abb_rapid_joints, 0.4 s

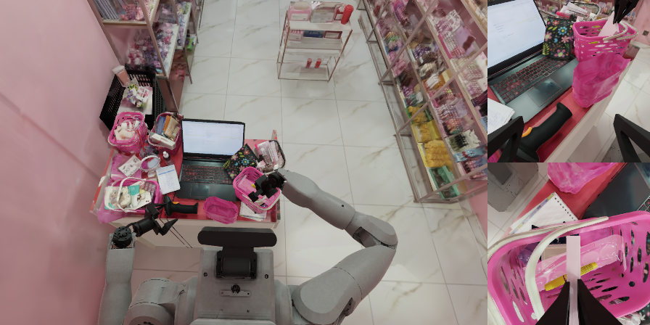R joints -53 -53 70 113 12 -12 72, 488 -95 176, 4 32 -95, 72 64 25, 7. L joints -38 26 32 -133 17 28 59, 347 307 240, 61 -67 -43, -74 -68 0, 89. Camera 30 -6 1318, 48 -1 -88, 3 -100 2
T_ROB_R: MoveAbsJ [-53.5,-52.7,70.1,113.2,11.9,-12.0,71.6], vmax, fine, tool0;
T_ROB_R: g_MoveTo 7.1;
T_ROB_L: MoveAbsJ [-37.9,25.5,32.2,-133.1,17.1,28.2,59.0], vmax, fine, tool0;
T_ROB_L: g_MoveTo 89.4;

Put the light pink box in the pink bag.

T_ROB_R: MoveAbsJ [-56.5,-52.6,67.6,114.3,7.4,-13.1,77.5], vmax, fine, tool0;
T_ROB_R: g_MoveTo 0.0;
